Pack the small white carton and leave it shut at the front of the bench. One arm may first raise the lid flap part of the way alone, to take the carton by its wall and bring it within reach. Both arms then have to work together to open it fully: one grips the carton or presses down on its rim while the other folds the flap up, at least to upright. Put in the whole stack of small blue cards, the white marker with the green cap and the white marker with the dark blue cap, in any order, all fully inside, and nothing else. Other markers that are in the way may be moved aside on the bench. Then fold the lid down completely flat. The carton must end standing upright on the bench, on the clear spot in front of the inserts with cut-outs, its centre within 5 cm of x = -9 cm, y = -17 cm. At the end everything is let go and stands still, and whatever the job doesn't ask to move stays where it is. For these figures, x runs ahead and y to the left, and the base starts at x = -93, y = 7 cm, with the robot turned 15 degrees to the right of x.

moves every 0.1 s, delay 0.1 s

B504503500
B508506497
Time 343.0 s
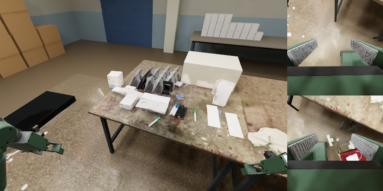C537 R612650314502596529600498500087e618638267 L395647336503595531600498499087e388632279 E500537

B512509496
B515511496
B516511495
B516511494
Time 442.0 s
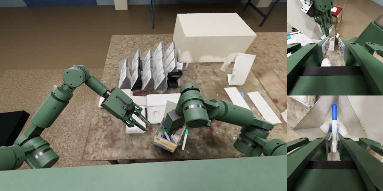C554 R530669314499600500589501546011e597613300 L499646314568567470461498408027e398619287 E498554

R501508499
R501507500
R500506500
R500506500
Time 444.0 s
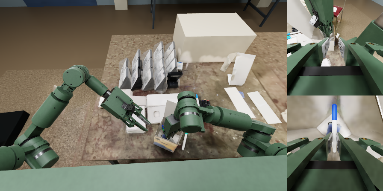C554 R530678314499600500589501546011e599616297 L499646314568567470461498408027e398619287 E498554

R500502500
hold
hold
hold
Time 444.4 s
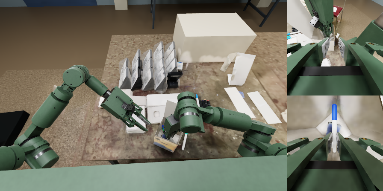C554 R530678314499600500589501546011e599616297 L499646314568567470461498408027e398619287 E498554

hold
hold
R500500500500500500511
R500500500500500500511
R500500500500500500509
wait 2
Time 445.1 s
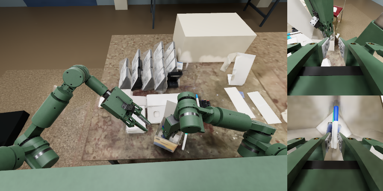C554 R530678314499600500589501546020e599616297 L499645314568567470461498408027e398619287 E498554

hold
hold
R500494500
R500488500501501499500
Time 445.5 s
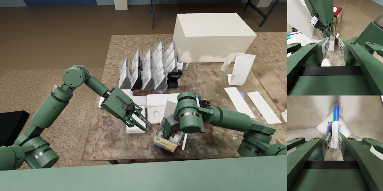C554 R531678314500600500589501546020e599616297 L499645314568567470461498408027e398619287 E498554

R500486501
R499485501
R499486501
R499491500
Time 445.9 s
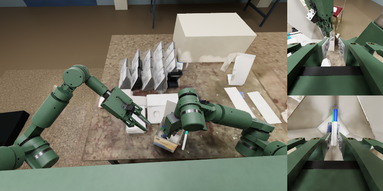C554 R531672314501600501589499545020e597615299 L499645314568567470461498408027e398619287 E498554

R500496500
hold
hold
hold
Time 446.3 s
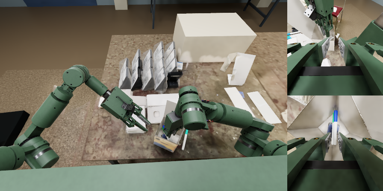C554 R531671314500600501589499545020e596613300 L499645314568567470461498408027e398619287 E498554

R497485505501502501500e497494505
R494449515503507503500e489480517
R492414522506511506500e482464527
R493400519508510507500e479456529
R498410511508507506500e479457524
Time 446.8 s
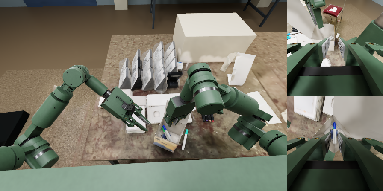C554 R529644320495600507594502534020e592604307 L499646314568567470461498408027e398619287 E498554

R501440506506504504500e486470515
R500478502e495488505
R499495500
hold
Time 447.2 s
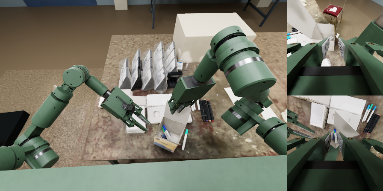C554 R529624322491599514596505529020e586593313 L499646314568567470461498408027e398619287 E498554

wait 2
R500499505499501500500e500500500
R502498517499504500500e498501499
R506498529498508500500e495502499
R511500536496510500500e494502498
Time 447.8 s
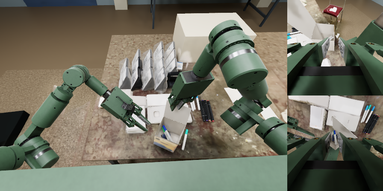C554 R530623328492599513597505524020e585593313 L499646314568567470461498408027e398619287 E498554

R517504536495510498500e492502498
R522508531494510496500e491501498
R523511523493509496500e492501498
R519511514493506497500e494501498
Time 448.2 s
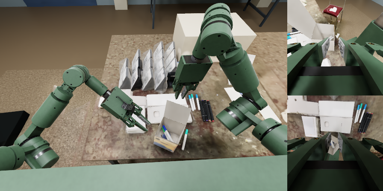C554 R538626343497600506600502509020e582594312 L499646314568567470461498408027e398619287 E498554

R512508507495503498500e496501499
R504503502e499500500
hold
hold
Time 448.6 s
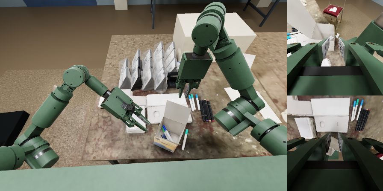C554 R542628346500600500600500504020e581595311 L499646314568567470461498408027e398619287 E498554

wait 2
R498503495
R496506491
R495508490
R496507491
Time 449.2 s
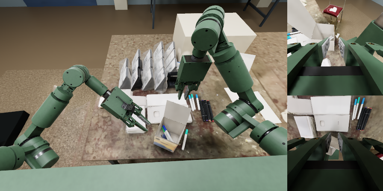C554 R541631343500600500600500504020e580597310 L499646314568567470461498408027e398619287 E498554

R496507491
R495508490
R495508490
R496506491e493509492
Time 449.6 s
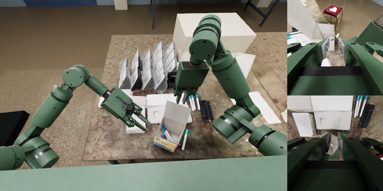C554 R539633339500600500600500504020e579600307 L499646314568567470461498408027e398619287 E498554

R496506490e492510491
R495507489
R495507489
R496506491
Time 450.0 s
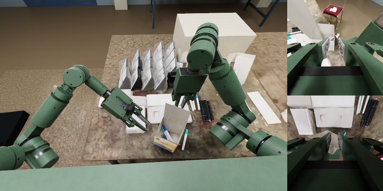C554 R537636335500600500600500504020e577604304 L499646314568567470461498408027e398619287 E498554

R496505491
R495505489
R494506488
R495505490
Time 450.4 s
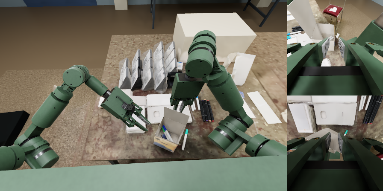C554 R535639331500600500600500504020e575607301 L499646314568567470461498408027e398619287 E498554

R496505490
R495506490
R495507489
R496506490
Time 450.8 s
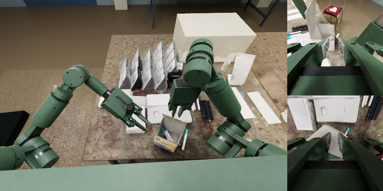C554 R533641326500600500600500504020e574610298 L499646314568567470461498408027e398619287 E498554

R496507491
R496509492
R496510491e505505497
R497509492e506504498
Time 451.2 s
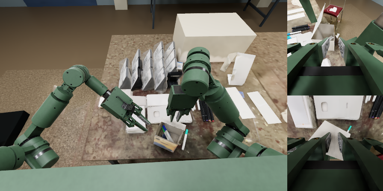C554 R531645322500600500600500504020e574613295 L499646314568567470461498408027e398619287 E498554

R498509494
R497511494
R498512494
R498510494
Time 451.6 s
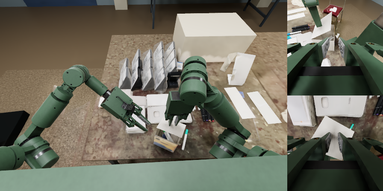C554 R530650319500600500600500504020e576616293 L499646314568567470461498408027e398619287 E498554

R498510495
R498512496
R499512496
R499511496
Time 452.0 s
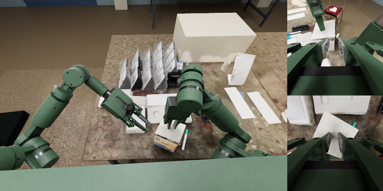C554 R529655317500600500600500504020e577618291 L499646314568567470461498408027e398619287 E498554

R500509498
R501506499
R500504500
R500503500
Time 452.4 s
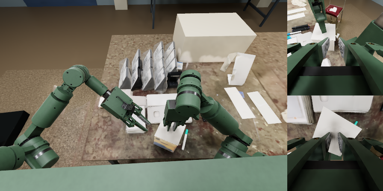C554 R529658317500600500600500504020e578620289 L499646314568567470461498408027e398619287 E498554

hold
R500502500
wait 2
R501494500
R501488500
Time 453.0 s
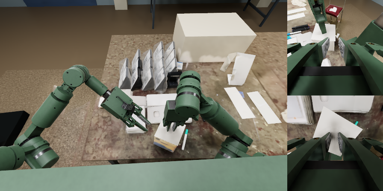C554 R529658317500600500600500504020e578620289 L499646314568567470461498408027e398619287 E498554

R499489500
R499488500
R500487500
R499486500
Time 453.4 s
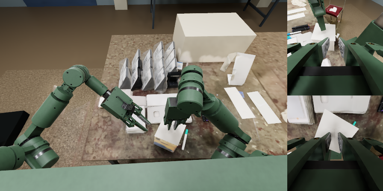C554 R529653317500600500600500504020e576618291 L499646314568567470461498408027e398619287 E498554

R499490500
R499496500e503496505
Re504498504
hold
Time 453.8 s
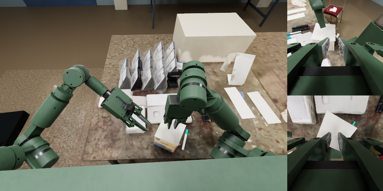C554 R529650316500600500600500504020e575616292 L499646314568567470461498408027e398619287 E498554

hold
hold
R508500503e509500503
R529500509e530500511
R553497514499501501500e554498517
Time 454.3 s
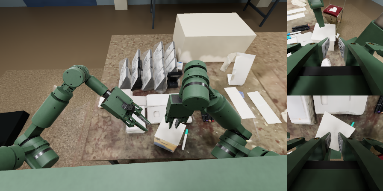C554 R532650318500600500600500505020e580615294 L499646314568567470461498408027e398619287 E498554

R568493514e570493518
R570489510e572488513
R563487505501500499500e563486507
R539491501e538490502
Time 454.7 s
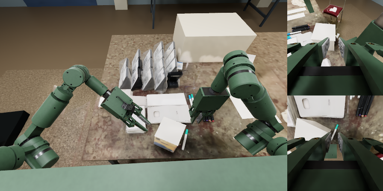C554 R563646322499600499600501505020e606613301 L499646314568567470461498408027e398619287 E498554

R515497501e514496500
R502499501
hold
hold
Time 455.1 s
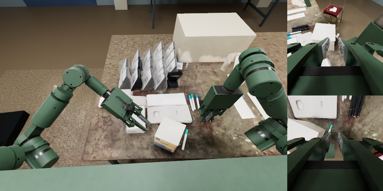C554 R566645323500600500600500504020e614611301 L499646314568567470461498408027e398619287 E498554

hold
hold
hold
hold
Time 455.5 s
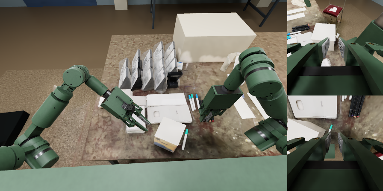C554 R566645323500600500600500504020e614611301 L499646314568567470461498408027e398619287 E498554

hold
hold
hold
hold
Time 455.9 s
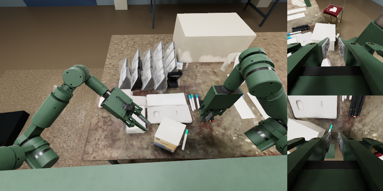C554 R566645323500600500600500504020e614611301 L499646314568567470461498408027e398619287 E498554

hold
hold
hold
hold
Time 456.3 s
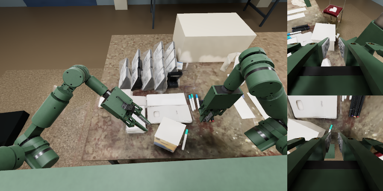C554 R566645323500600500600500504020e614611301 L499646314568567470461498408027e398619287 E498554

done
